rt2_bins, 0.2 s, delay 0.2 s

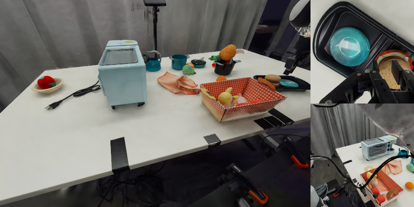R 418 -467 101, 2 -12 -99, -4 99 -12, 27. Camera 141 390 382, 73 -31 -61, -41 -91 -2

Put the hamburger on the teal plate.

0 132 133 129 133 129 117 177
